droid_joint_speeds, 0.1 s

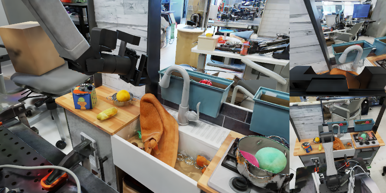R joints 3 140 76 46 13 7, 600 2 328, 94 -17 -30, -20 -98 -5, 56. Camera 117 -406 599, 68 56 -47, 64 -77 0

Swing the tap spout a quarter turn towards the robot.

[-0.19, 0.22, 0.00, 0.43, -0.31, -0.11, 0.24]
